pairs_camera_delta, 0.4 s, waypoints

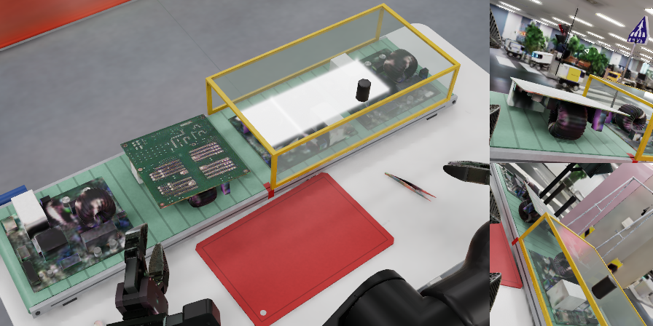R 373 8 1276, -91 -17 38, 40 -9 91, 48. L -163 125 1199, -1 -69 72, 32 68 66, 56. Camera 1128, 0 -65 -76

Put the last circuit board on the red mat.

R: position x=+0 y=+0 z=+0 grip=+1 | L: position x=+4 y=-9 z=+34 rotation rx=-0.7 ry=-3.7 rz=+16.0 grip=-13
